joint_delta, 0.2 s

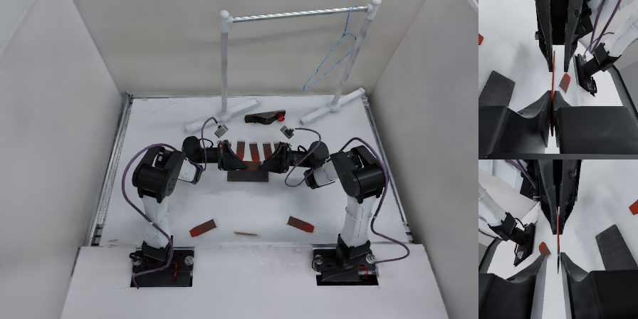R joints 17 115 40 84 -68 52, 300 -33 134, 8 100 6, 70 -1 -71, 17. L joints -17 118 46 78 73 -52, 307 31 130, 0 -100 3, -68 2 73, 2. Camera -162 53 978, 50 -1 -87, -1 -100 0

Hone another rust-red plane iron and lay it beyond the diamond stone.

R465478487451459445508 L505477498444495516498
